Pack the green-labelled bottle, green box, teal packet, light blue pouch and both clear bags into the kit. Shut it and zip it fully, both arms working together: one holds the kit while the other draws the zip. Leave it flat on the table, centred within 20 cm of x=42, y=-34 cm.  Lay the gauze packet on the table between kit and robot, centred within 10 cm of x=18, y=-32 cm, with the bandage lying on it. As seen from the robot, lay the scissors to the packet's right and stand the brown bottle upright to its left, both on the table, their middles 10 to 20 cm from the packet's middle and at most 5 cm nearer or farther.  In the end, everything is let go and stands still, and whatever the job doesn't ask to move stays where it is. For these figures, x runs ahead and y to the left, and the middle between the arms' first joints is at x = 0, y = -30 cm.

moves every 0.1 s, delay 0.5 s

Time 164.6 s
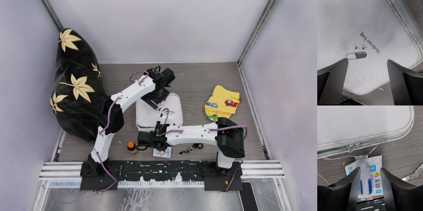C559 R500716332517567573598496481036 L497712371489598519561492579069

R503489511511500498500 L498563477484499504500
R502491509510499497500 L499562478484500505500
R502493507508499497500 L499560477484500505500
R501495506506499498500 L498559477484500505500
R500498504504499498500 L498560477484500505500
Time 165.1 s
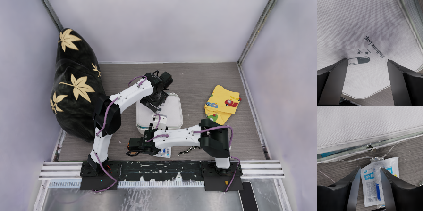C559 R496718333518561577598499478036 L497715370493597522558487580069

R500500503 L498560477484500505500
L498561477484500505500
L498561477483500505500
L499562478483500505500
L499562478483500505500
